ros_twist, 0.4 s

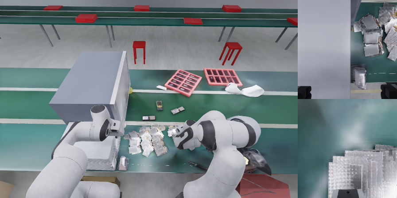R 415 -270 48, 0 0 -100, 86 51 0, 0. L 322 273 302, -3 -1 -100, -1 -100 1, 78. Camera -96 17 1131, 67 0 -74, 1 -100 1

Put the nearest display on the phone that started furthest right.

right_twist: {linear: {x: -0.005, y: 0.001, z: -0.017}, angular: {x: 0.00, y: 0.00, z: 0.00}}
right_gripper: {position: 0.000}
left_twist: {linear: {x: 0.000, y: 0.000, z: 0.000}, angular: {x: 0.00, y: 0.00, z: 0.00}}
left_gripper: {position: 0.078}
